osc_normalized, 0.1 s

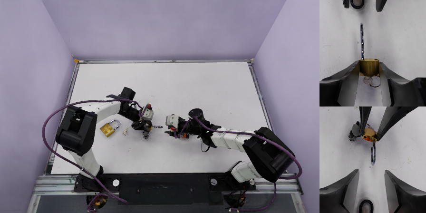R 239 -16 97, 24 89 -38, 94 -12 31, 43. L 256 71 71, -21 -81 -55, -97 24 3, 30. Camera -156 7 953, 51 1 -86, 0 -100 -2

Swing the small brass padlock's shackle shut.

[0.000, 0.000, 0.000, 0.000, 0.000, 0.000, 0.00, 0.000, 0.000, 0.000, 0.000, 0.000, 0.000, 1.00]
